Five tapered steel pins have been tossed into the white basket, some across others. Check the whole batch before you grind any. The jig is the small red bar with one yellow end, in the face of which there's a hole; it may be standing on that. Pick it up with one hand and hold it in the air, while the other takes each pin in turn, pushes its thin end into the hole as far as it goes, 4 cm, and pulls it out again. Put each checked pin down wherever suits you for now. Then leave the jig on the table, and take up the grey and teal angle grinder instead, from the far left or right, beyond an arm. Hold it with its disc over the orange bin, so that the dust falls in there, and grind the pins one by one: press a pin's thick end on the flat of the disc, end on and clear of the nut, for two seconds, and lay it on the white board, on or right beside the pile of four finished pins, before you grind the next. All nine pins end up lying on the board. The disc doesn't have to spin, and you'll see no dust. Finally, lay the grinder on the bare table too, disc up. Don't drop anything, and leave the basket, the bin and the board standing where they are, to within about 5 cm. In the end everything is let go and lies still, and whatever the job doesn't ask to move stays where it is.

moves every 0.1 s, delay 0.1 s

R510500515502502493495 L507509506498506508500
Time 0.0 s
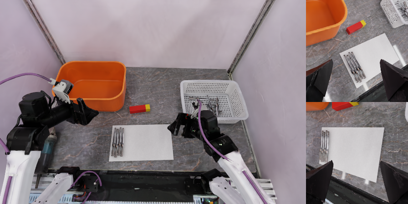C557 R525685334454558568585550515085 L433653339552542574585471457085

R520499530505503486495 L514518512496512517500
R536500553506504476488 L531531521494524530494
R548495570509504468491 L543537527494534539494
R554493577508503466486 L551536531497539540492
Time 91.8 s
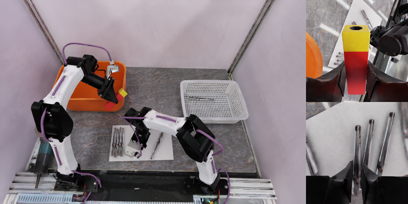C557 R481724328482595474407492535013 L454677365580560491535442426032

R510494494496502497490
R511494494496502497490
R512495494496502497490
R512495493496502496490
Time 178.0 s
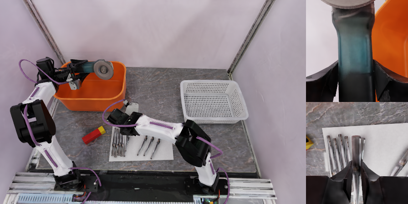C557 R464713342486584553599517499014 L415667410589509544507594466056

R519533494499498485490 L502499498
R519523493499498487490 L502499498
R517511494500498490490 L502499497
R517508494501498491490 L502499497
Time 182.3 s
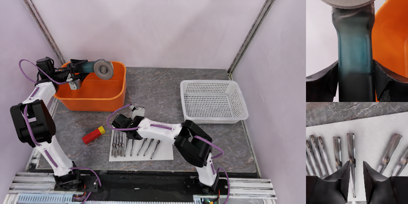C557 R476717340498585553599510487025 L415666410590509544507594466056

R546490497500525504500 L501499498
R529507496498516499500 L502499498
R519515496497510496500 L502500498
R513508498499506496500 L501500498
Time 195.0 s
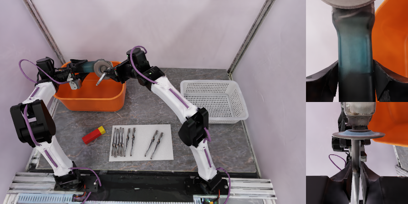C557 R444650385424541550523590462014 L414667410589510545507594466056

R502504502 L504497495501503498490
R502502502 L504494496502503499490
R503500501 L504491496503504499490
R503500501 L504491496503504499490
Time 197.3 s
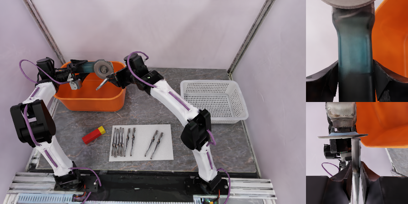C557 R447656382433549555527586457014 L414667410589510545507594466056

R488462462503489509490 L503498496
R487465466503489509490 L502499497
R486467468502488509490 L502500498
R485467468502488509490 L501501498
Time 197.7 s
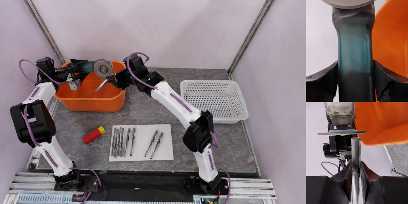C557 R447655380434550557527586457014 L415666410589509544507594467056

R485466467502487509490 L501502498
R486467470503488509490 L501503499
R489472475502490508490 L501503499
R492482484501492506490 L501502499
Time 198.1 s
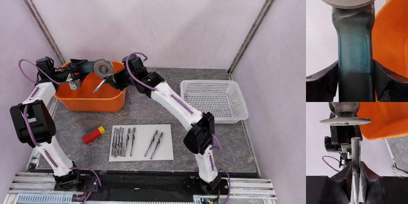C557 R445649375430546554526588459014 L415666409590509544507594467056

R494494494500495504490 L501502499
R496506500499497501490 L501502499
R497509502 L501502499
R498510503 L501502499
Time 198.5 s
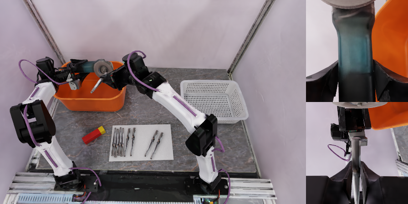C557 R444644371425541551524590462014 L415666409590509544507594467056

R499508504 L501502499
R499508505
R500508505
R499508505
R499508504
R499507503
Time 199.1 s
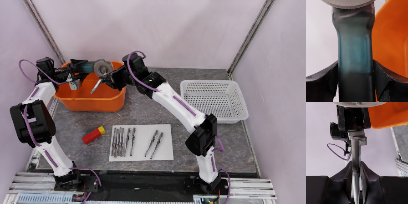C557 R443644371424541550524589462014 L415666409590509544507594467056

R500505503
R501501502
hold
hold
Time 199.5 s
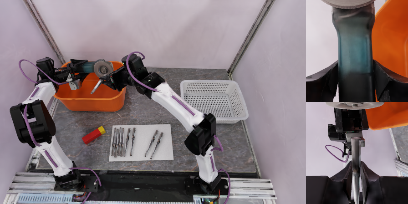C557 R443646371424542550524589462014 L415666409590509544507594467056

R497509494506497494490
R494519488513493488490
R491539476523485477490
R487554463531478469490
R489561453535472465490
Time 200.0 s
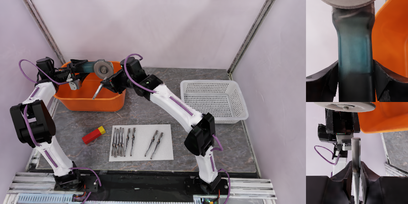C557 R442654370427547550537588472014 L415666409590509544507594467056

R493559449536469464490
R501552451537467465490
R508544454538465467490
R514539456538463469490
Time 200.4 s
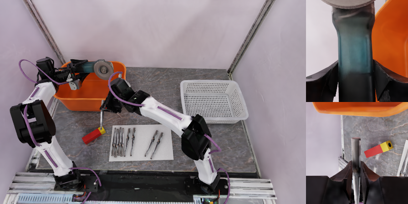C557 R438680353433562540571570510014 L415666409590509544507594467056

R519536456537461469490
R522532458536459470490
R524530459536458471490
R526530462530461474490
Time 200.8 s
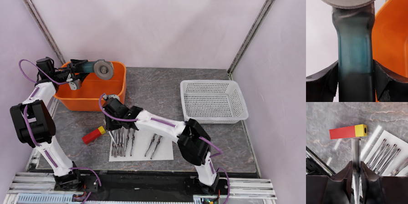C557 R442699338440573534576537554014 L415666409590509544507594467056

R528532464524464476490
R522530476515474481490
R516530487509483484490
R509522496505491489490
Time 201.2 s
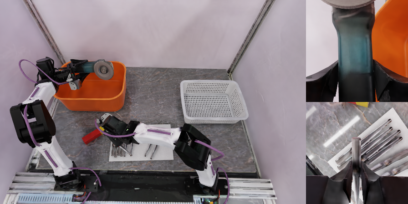C557 R449713327448581528559510581014 L415666409590509544507594467056

R506523499503495490490
R506520497501496492490
R505511497501497494490
R504502497502497496490
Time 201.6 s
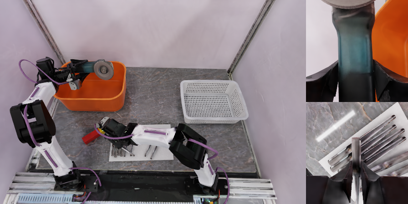C557 R450719327452583527556505583014 L415666409590509544507594467056

R503499497502497497490
R503499497502497497490
R504500497501498497490
R504500497501498497490
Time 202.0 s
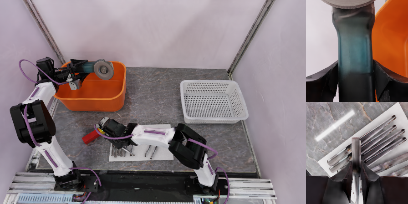C557 R450719327452583528555504584014 L415666409590509544507594467056

R504500497500499497490
R504500498
R503499499
R501498500
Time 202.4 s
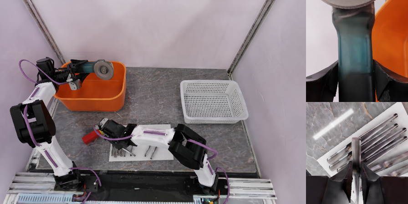C557 R451720326454584527554502584014 L415666409590509543507594466056

R499497501
R498496501
R497496501
R498498501
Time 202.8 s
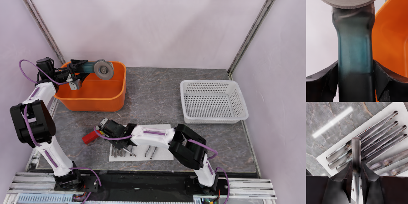C557 R452720326455585527554502584014 L415666409590509543507594466056

R499499501
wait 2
R499504500
R499509501500500499490
R498512501
R498515501499500498490
R498514501
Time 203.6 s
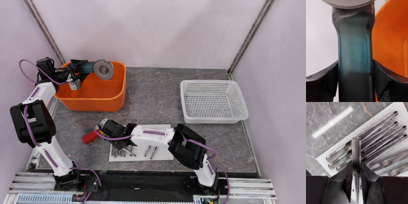C557 R452720326455585527554502584014 L415666409590509543507594466056

R498509501
R498505501
R498503501
R498503501500500500514
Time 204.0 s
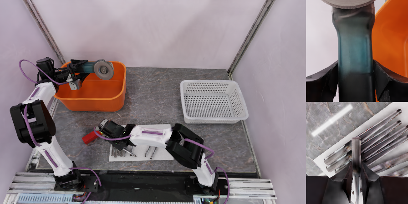C557 R452722326457586526554501584014 L415666409590509543507594466056

R498503501500500500510
R498503501500500500509
R500505500
R503507499
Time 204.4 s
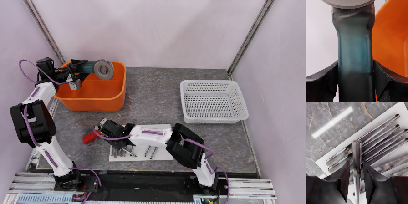C557 R450721326455585527554502584023 L415666409590509543507594466056

R503507498
R504496499501500500500
R504484499502501503500
R518473505501514503500
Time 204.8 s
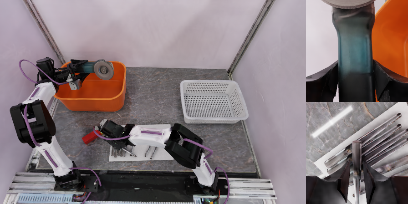C557 R450723326456586527554501584023 L415666409590509543507594466056

R532463511500526504500
R550463517498542505500
R564471520495552504500
R575484523493560503505
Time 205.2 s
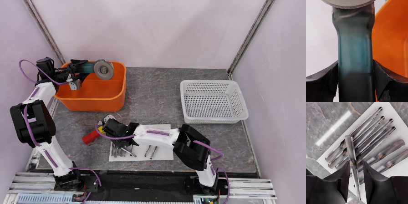C557 R456714328458583536569504572023 L415666409590509543507594466056

R580495523492563502505
R582498519494564504506
R582496516497564505500
R578493514500561507500
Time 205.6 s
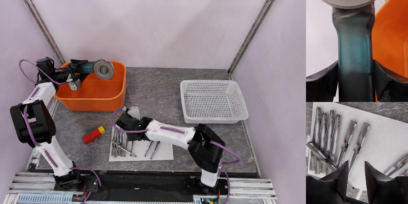C557 R475712335479585549597510523029 L415666409590509543507594466056

R574491513503558509500
R562501508502546505500
R551510503500535502500
R535517499498522497500
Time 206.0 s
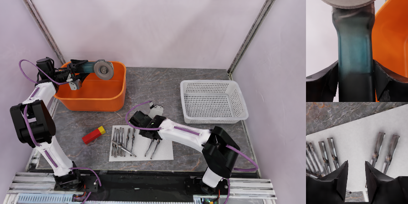C557 R491710339498583556595519475030 L415666409590509543507594466056

R527522497496514493500
R522517497497509493500
R520515497497506493500
R519509497498505494500
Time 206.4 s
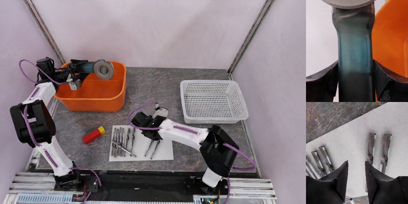C557 R494714339504584554591519463030 L415666409590509543507594466056

R519506497499504494500
R519506497499504494500
R519506497499504494500
R518506497499503494500
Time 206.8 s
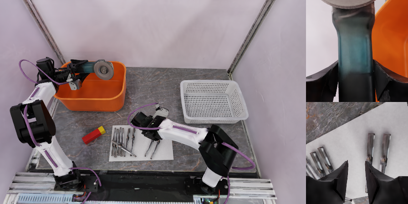C557 R495714339506584554591518462030 L415666409590509543507594466056

R514505497499502496500
R508502498
R502499499
R499497500
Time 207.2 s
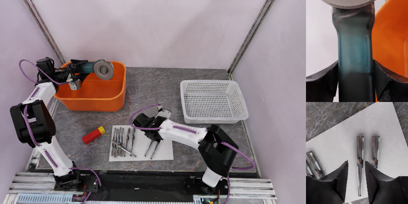C557 R499716339511585552591513460030 L415666409590509543507594466056

R498497501
R498497501
R498497501
R498497501
R498497501
R498498501
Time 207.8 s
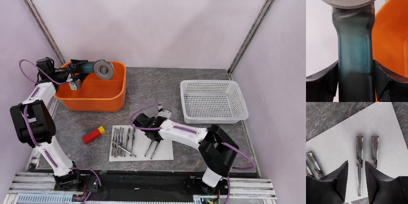C557 R500716339511584552591513460030 L415666409590509543507594466056

R498499501
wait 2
R499509498498500498500
R500519495496500495500
R500527495495500493500
R500534495493500491500
R500531497494500491500
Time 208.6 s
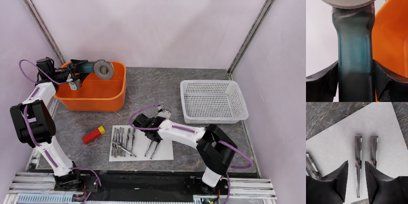C557 R500719338514585550591509459030 L415666409590509543507594466056

R498524499496500494500
R495512501498500497500
R495506501
R495504501
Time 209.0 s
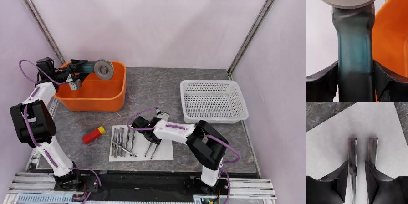C557 R501726337519586547591502459030 L415666409590509543507594466056

R496504501
R496504500
R496504500
R497503500
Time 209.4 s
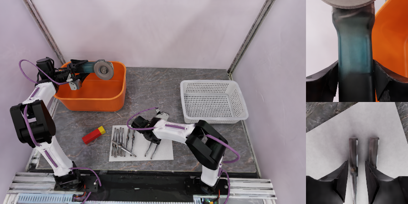C557 R501726338519586547591502459030 L415666409590509543507594466056

R498502499
hold
hold
hold
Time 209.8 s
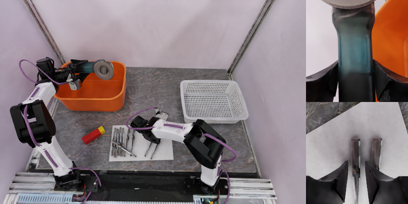C557 R500726338519586546591502458030 L415666409590509543507594466056

R500500499500500499470
R500500499500500499470
R500500500500500499482
R501500500500500500487
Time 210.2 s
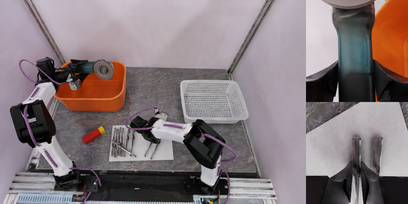C557 R500726338520586547591502458013 L415666409590509543507594466056

R501500500500500500487
R501500500500500500487
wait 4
R499487499502500505490
R498474499503500509490
R483455502504501520490
R468438506504503530490
R453430515503504535490
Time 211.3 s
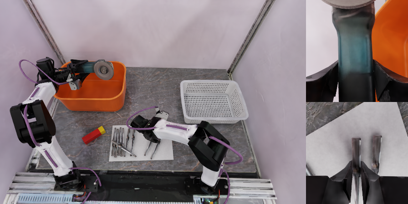C557 R498721338514586549591509459014 L415666409590509543507594466056

R441428524502504538490
R437425531502504538490
R438424532501503538490
R439422530501502539490
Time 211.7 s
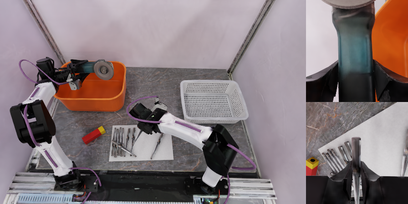C557 R482699345486584553580541456014 L415666409590509543507594466056

R438422529501500539490
R439421528500498539490
R438418528500496540490
R438411527501493542490
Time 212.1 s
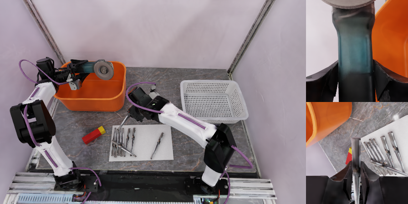C557 R469682353466577553566560455014 L415666409590509543507594466056

R438406526501491544490
R442407526502490542490
R445409527503489541490
R458427532504490534490
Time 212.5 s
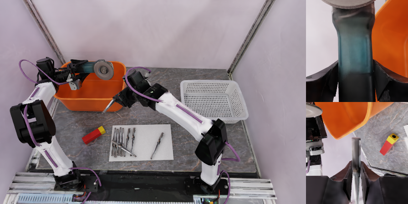C557 R454663361442563551545578456014 L415666409590509543507594466056

R470443536505492527490
R484462539505494520490
R492473541506496515490
R495475532506497512490
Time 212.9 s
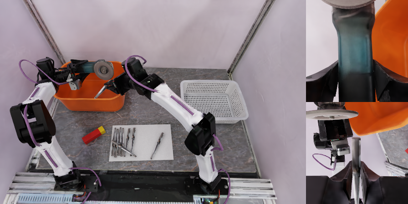C557 R446656373431553549533584456014 L415666409590509543507594466056

R495473525507497512490
R494467512508496511490
R494465505508496511490
R495464504508496511490
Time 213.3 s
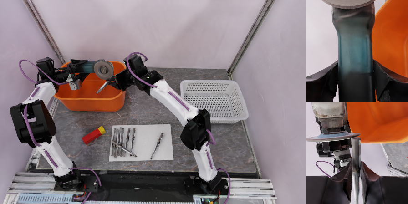C557 R446658380431552550531584455014 L415666409590509544507594466056

R496466504508496510490
R496466504508496510490
R496466504508496510490
R496468504508497510490
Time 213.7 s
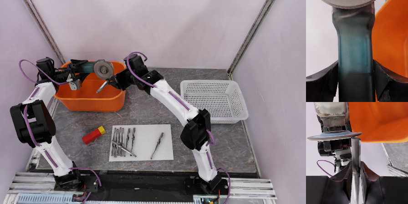C557 R446657380430551549530584455014 L415666409590509544507594466056

R496474504507497508490
R497482502505498506490
R498487500503499503490
R499493500
